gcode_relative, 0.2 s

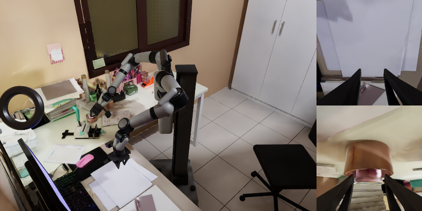R 565 -135 58, 60 -16 -79, 27 96 0, 49. L 294 447 140, 0 0 -100, -77 -64 0, 35. Base. Camera 125 1309 1111, -3 -82 -56, -100 4 0

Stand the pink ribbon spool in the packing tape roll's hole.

T1 G91 G1 X0.0 Y0.0 Z0.0 A0.0 B0.0 C0.0 S62.3
T2 G91 G1 X0.0 Y0.0 Z0.0 A0.0 B0.0 C0.0 S35.9
